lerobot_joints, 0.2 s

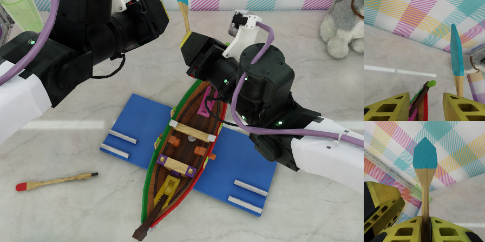R joints 39 92 56 32 5 47, 401 2 285, 83 56 -6, 35 -60 -72, 6. L joints -29 91 82 -19 0 -40, 433 72 304, 78 -42 -46, -10 -81 58, 30. Camera 12 2 714, 46 3 -89, 1 -100 -2
{"right_j1.pos": 39.4, "right_j2.pos": 91.8, "right_j3.pos": 56.2, "right_j4.pos": 32.2, "right_j5.pos": 4.7, "right_j6.pos": 47.3, "right_grip.pos": 6, "left_j1.pos": -28.8, "left_j2.pos": 90.6, "left_j3.pos": 82.1, "left_j4.pos": -18.5, "left_j5.pos": 0.2, "left_j6.pos": -40.3, "left_grip.pos": 33}

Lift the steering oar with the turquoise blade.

{"right_j1.pos": 44.4, "right_j2.pos": 98.6, "right_j3.pos": 53.9, "right_j4.pos": 46.8, "right_j5.pos": 12.3, "right_j6.pos": 47.7, "right_grip.pos": 0, "left_j1.pos": -28.8, "left_j2.pos": 90.6, "left_j3.pos": 82.1, "left_j4.pos": -18.5, "left_j5.pos": 0.2, "left_j6.pos": -40.3, "left_grip.pos": 33}
